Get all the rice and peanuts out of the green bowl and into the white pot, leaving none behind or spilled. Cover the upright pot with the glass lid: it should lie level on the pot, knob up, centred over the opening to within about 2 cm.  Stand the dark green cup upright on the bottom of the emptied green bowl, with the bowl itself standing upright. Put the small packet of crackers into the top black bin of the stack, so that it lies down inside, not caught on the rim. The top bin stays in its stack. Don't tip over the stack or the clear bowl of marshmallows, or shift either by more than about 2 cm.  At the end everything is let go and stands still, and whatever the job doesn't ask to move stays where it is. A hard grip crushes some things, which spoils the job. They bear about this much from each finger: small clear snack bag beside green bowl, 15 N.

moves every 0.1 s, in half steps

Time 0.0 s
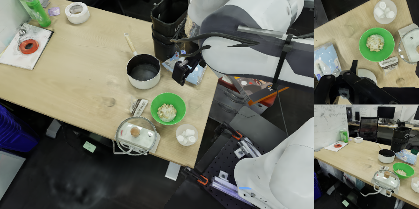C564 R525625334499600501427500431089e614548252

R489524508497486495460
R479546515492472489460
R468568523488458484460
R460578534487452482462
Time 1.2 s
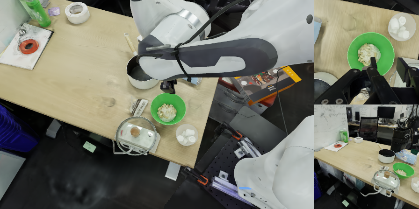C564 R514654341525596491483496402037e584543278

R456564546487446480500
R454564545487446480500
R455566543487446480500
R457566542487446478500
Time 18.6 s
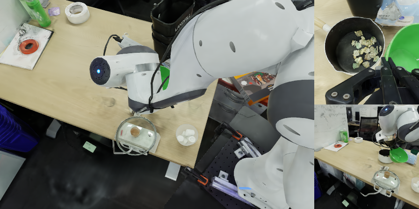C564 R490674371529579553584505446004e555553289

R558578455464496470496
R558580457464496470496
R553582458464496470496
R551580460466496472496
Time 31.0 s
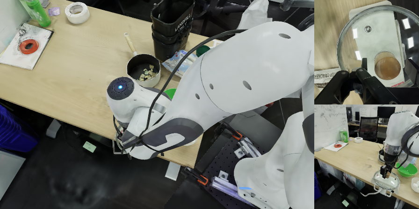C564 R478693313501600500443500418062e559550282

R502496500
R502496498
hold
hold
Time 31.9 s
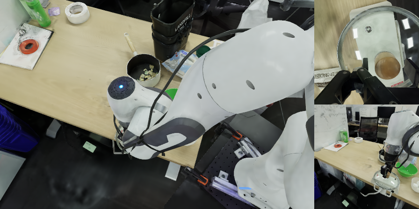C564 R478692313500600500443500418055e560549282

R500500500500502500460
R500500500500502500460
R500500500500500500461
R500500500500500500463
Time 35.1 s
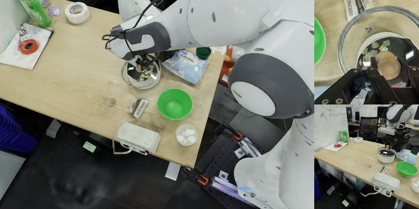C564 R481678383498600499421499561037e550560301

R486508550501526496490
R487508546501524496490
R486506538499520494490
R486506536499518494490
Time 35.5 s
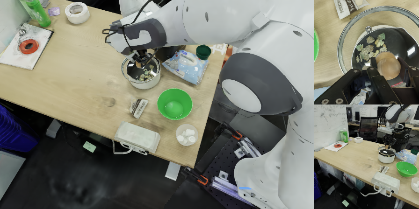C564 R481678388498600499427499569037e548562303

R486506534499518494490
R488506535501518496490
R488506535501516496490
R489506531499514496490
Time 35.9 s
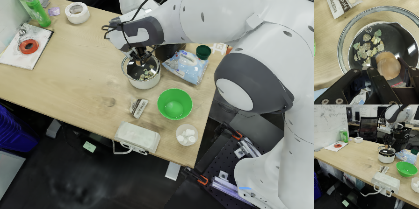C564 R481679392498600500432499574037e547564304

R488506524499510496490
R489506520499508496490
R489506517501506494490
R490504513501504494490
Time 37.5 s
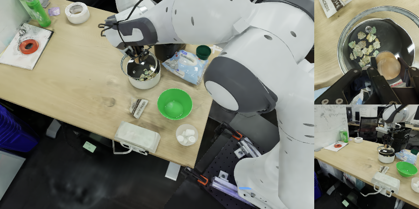C564 R479680395501600500436501576037e544567306

R503498494
R501498494
R501498494
R501498494
R501498494
R503498494
R503498494
R503498494
R503498496
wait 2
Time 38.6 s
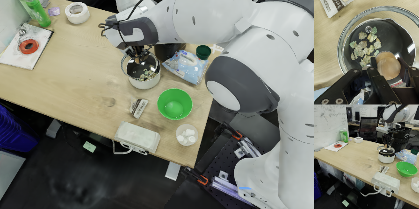C564 R479679394501600500436501576037e544567306

hold
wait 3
R509512509
R516520515
R521526520
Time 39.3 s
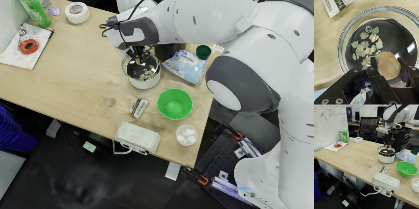C564 R481680394501600499436502577037e545566306

R523528524
R514524525
R507526521
R499528518501496504490
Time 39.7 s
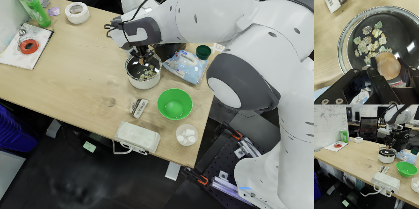C564 R484682395502600499437502578037e545566307

R495530517501494504490
R493534517501494504490
R491536519501496504490
R491532519501496504490
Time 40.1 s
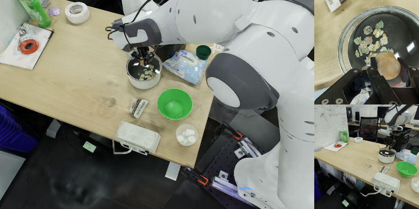C564 R485684395502600498437503578037e545567307

R491526519501496504490
R489520518501496504490
R489516518501496504490
R489514518501496504490
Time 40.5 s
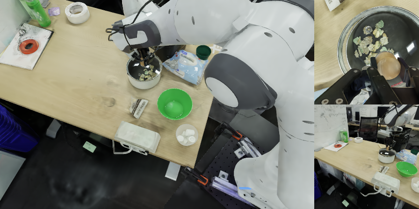C564 R485686395502600499436502577037e545568308

R489514517
R490512515
R490506511
R491502507
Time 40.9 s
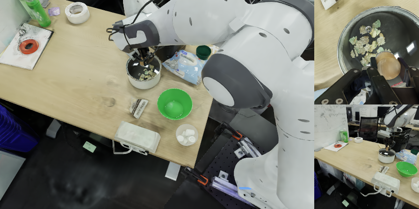C564 R484687397500600499436501576037e544569309

R495502503
hold
hold
R503500496
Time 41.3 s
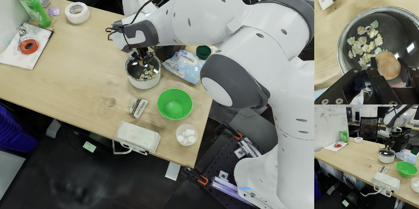C564 R483687398500600499435501576037e543569309

R503500496
R503500496
R503500496
R503500496
R503500496
R503500496
R503500496
R503500496
R503500496
R503500496
R503500496
R503500496
R503500496500500500540
R503500496500500500540
R503500496500500500540
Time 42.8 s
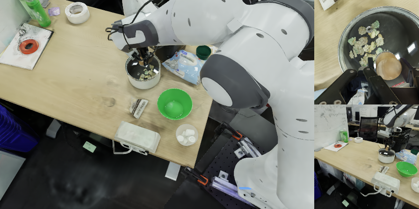C564 R483687397501600499435501576050e543569309

R502500500502500500540
R501470496502500500534
R499440492502498500524
R495436467502490500514
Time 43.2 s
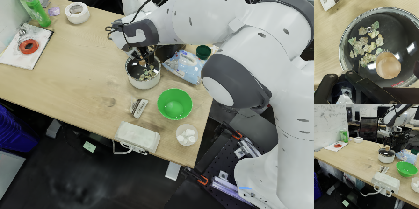C564 R483685397500600498435501576086e544568308

R493440442502482500505
R492464422502474498500
R495492406502470498500
R499512405502470498500
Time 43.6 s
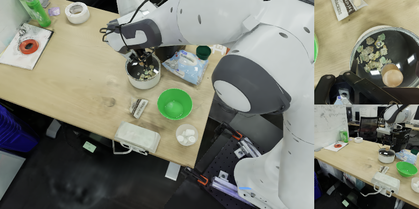C564 R480681387500600497428502569089e546564304

R500522411504470499500
R499528417506468501500
R498532421508468501500
R498534425508468503500
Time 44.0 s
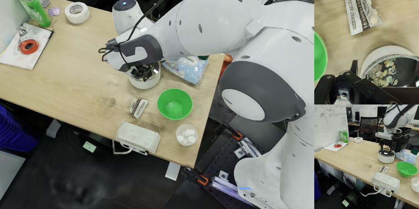C564 R478686374501600496419503558089e547562300

R498534427508468503500
R497536429506468503500
R499536431506468501500
R502522452508476501500
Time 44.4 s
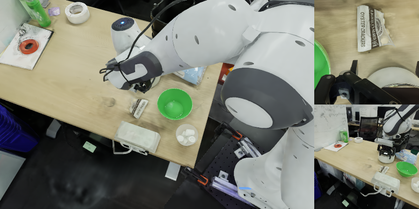C564 R476693363501600496411503546089e546561297

R501520458508478503500
R500516464508480503500
R501516466508480503500
R502510474508484503500
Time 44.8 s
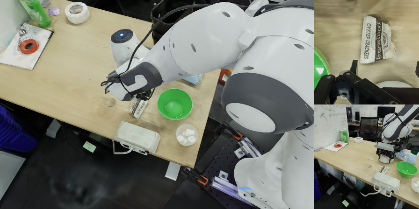C564 R476698357501600497408503539089e546561296

R501508478506484503500
R501506482506486503500
R500506486506488503500
R500506486508488503500
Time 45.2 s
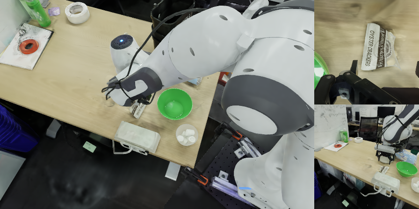C564 R475700354501600496406502535089e545561296

R500506488508488503500
R500506488508488501500
R498506488508490501500
R499504494508492501500
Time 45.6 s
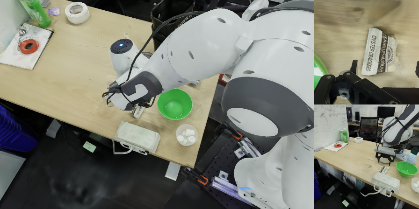C564 R475701351501600497405502532089e545561295

R498502498506492503500
R500500502506494503500
R501498506506494503500
R501498506506496503500
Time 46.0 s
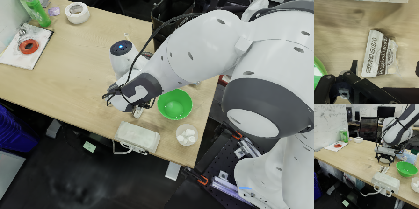C564 R475701350501600497405502530089e545561295

R501498506506496503500
R501498504506496501500
R504498503
R502496500
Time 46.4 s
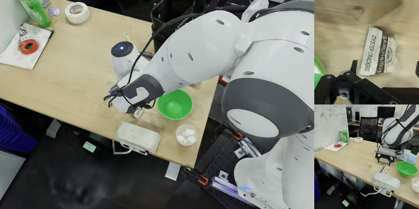C564 R475702351501600499404501529089e545561295

R502496498
R500494498
R500494498
R502496500
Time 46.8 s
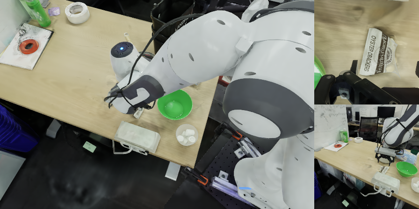C564 R475701351500600500404501528089e545561295

hold
hold
hold
hold
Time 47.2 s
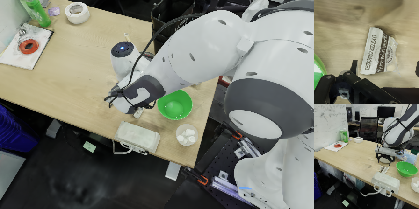C564 R475701351501600500404501528089e545561294

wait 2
R500522500
R502542500
R502542502
R497554504
R493556505
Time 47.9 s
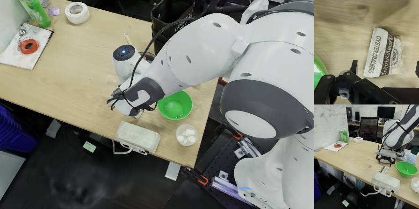C564 R477705351502600500404502528089e544562295

R489558504
R489552504
R487546504
R485540504497504504500
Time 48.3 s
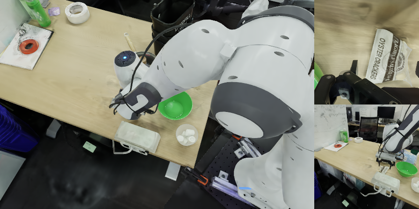C564 R478710351503600501404502528089e541564296

R483536505497504506500
R483536505497504506500
R483536505497502506500
R483536505
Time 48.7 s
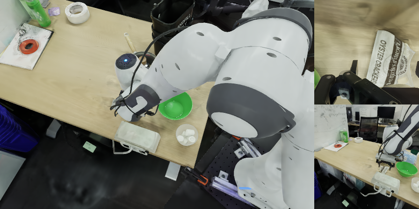C564 R478713351502600501404502529089e540566296

R483532505
R483526505
R483522507
R483518507495502503500
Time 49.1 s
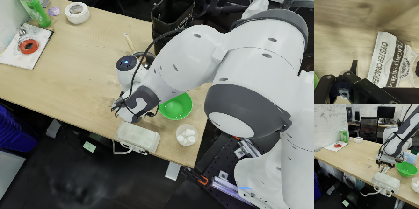C564 R478714350502600501404502529089e539567297

R483518507495502503500
R485516508
R489514506
R493508505
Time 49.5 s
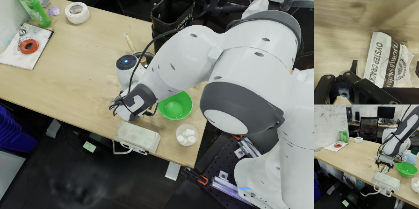C564 R476716351501600500405501530089e538568298

R496502501
hold
R501496496
R503496496
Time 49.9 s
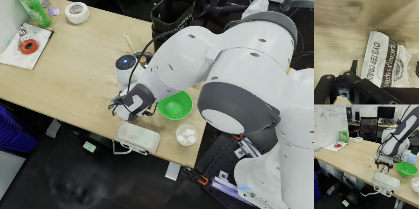C564 R475717352501600499404501529089e538569299

R505496497
R505496497
R505496497
R505496497
R505496497
R505496497
R505496497
R505496497
R505496497
R505496497
R505496497
R505496497
R502496498
R502496498
hold
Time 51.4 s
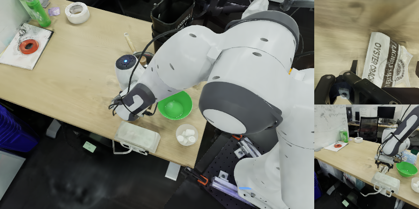C564 R476716351501600499404501529089e538569299

hold
hold
hold
hold
R500502502502500500472
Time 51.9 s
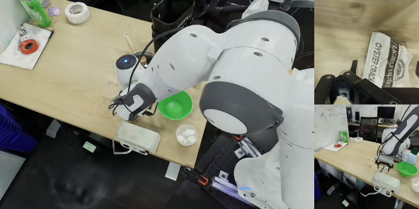C564 R476716351501600499404501529088e538569299

R500500502502500500472
R500502502502500500474
R498502502502500500485
R498502502500500502495
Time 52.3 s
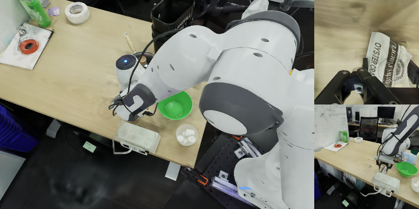C564 R476716351501600499404501529060e538568298

hold
R500474502
R499446504
R504410513500494500500
R513382518500488500500
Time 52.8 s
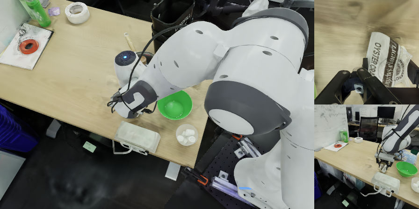C564 R475710353500600500404500529060e541566297

R524368530500480498500
R534368540500472498500
R538386542500472498500
R538404542498472498500
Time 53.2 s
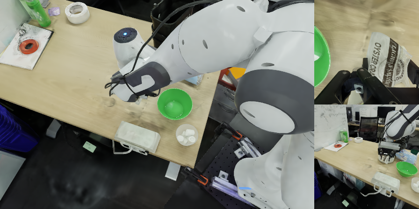C564 R477692358499600500402499518060e550558295

R530440529498480498500
R520470515501488496500
R511492506501492496500
R508502501501494496500
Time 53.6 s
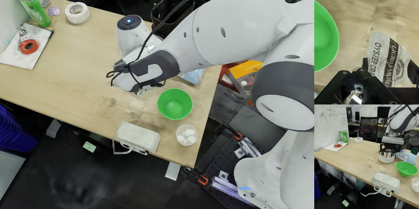C564 R480686361499600499401499512060e554555295

R506504501
R504502503
hold
R499500504
